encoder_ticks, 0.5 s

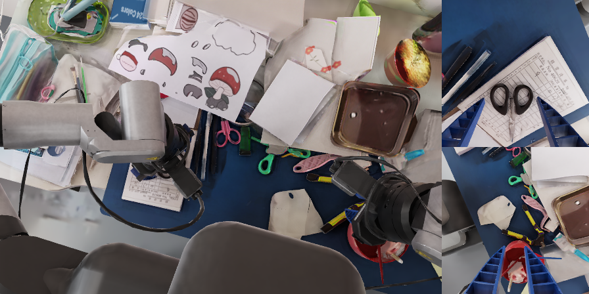R joints -74 -91 83 -141 102 -54 94, 247 -191 198, 9 24 -97, 93 -38 0, 29. L joints -46 57 -71 -111 -123 -69 -34, 257 170 28, -5 -7 -100, -84 54 0, 78. Camera 118 18 1152, 17 5 -98, 26 -96 0
1205,1016,2988,440,3213,1433,3119,29,1527,2691,1239,785,652,1265,1665,78

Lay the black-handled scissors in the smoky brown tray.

1205,1016,2988,440,3213,1433,3119,30,1533,2681,1234,802,645,1275,1671,77
